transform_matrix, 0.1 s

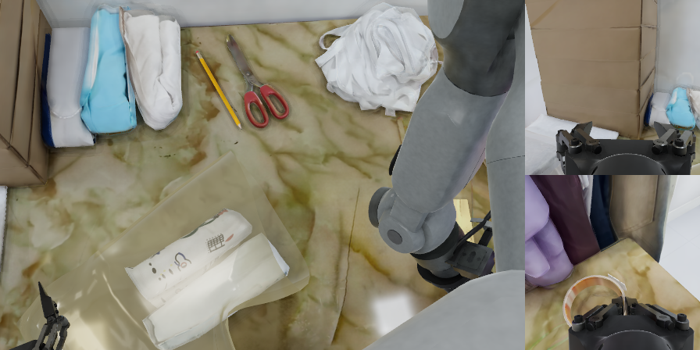R 40 -379 50, -58 -28 -77, -45 89 1, 6. L 420 214 206, 96 -14 -25, -15 -99 -2, 89. Camera 119 -5 1056, 30 -18 -94, -52 -85 0
right matrix: -0.681 -0.451 -0.577 0.040 -0.351 0.892 -0.284 -0.379 0.643 0.009 -0.765 0.050; gripper: 0.006
left matrix: 0.248 -0.148 0.957 0.420 -0.059 -0.989 -0.138 0.214 0.967 -0.022 -0.254 0.206; gripper: 0.089

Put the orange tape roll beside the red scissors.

right matrix: -0.654 -0.549 -0.521 0.073 -0.447 0.836 -0.319 -0.375 0.611 0.024 -0.792 0.054; gripper: 0.000
